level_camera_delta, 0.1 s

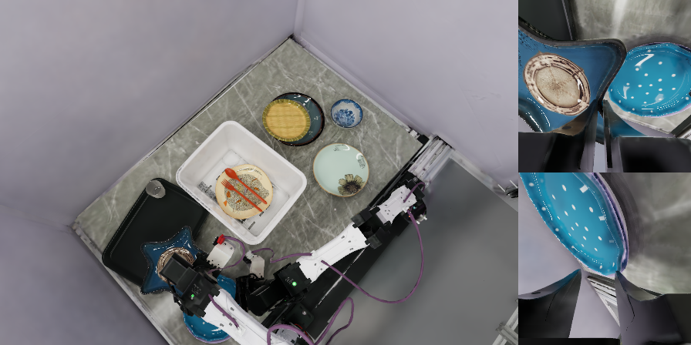R -58 1054 -97, -66 74 -13, 73 67 11, 44. L -177 953 -7, -8 95 30, 82 23 -53, 8. Camera 1119, 0 95 30, 100 0 0

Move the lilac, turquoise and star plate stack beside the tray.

R517504509505500492499 L500500500500500500492
